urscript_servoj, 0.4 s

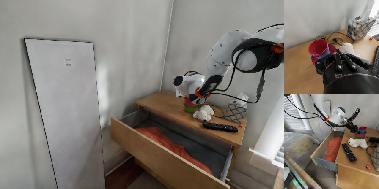R joints 9 48 -32 -94 -52 138 -48, 646 -366 117, -1 -84 -55, -97 14 -19, 2. Camera 172 595 507, 71 -60 -36, -62 -78 7
servoj([0.1504, 0.8398, -0.5548, -1.6419, -0.9127, 2.4094, -0.8309])
rq_move(251)

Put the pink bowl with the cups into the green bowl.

servoj([0.1316, 0.9073, -0.5520, -1.6100, -0.9180, 2.4358, -0.8053])
rq_move(254)
